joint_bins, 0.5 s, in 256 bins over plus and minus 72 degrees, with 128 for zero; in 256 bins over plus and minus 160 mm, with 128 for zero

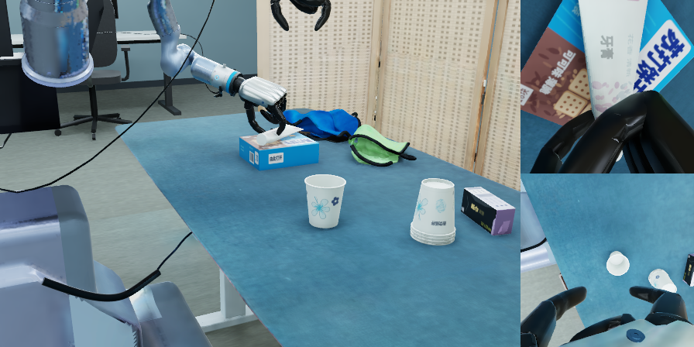R joints 153 -52 -32 -116 86 50 -63, 400 -152 344, 0 0 -100, 97 -23 0, 46, tips 1 95 118, -7 133 144, -19 81 100, -37 87 96, -48 85 69. L joints -69 -96 37 -49 -110 -70 166, 472 150 72, -1 -28 -96, 64 -74 21, 27, tips 1 97 111, 16 123 144, 23 81 93, 34 84 74, 48 88 61. Camera -38 -1046 403, 36 88 -31, 93 -37 0

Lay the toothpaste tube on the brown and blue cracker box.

128 128 128 128 128 128 128 137 128 128 128 128 128 128 128 128 128 128 128 128 128 128 128 129 127 128 129 128 128 127 131 128 128 128 128 128 128 128 128 128 128 128 128 128 128 128
